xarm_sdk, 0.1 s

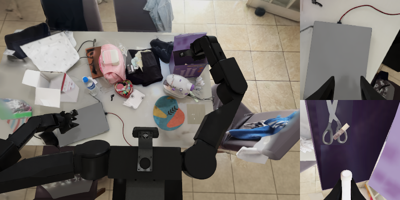R 618 -287 236, 31 -12 -94, 94 22 28, 11. L 195 396 211, 21 -38 -90, -87 -49 1, 34. Camera 2 -17 1172, 32 0 -95, 2 -100 0
right.set_servo_cartesian([617.5, -287.4, 235.7, 163.5, 10.1, 100.0])
right.set_gripper_position(95)
left.set_servo_cartesian([194.9, 395.6, 210.8, 179.7, -25.5, -60.5])
left.set_gripper_position(285)

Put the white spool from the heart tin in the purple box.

right.set_servo_cartesian([632.2, -290.6, 235.5, 163.1, 9.8, 98.1])
right.set_gripper_position(56)
left.set_servo_cartesian([194.9, 395.4, 210.7, 179.7, -25.6, -60.5])
left.set_gripper_position(290)
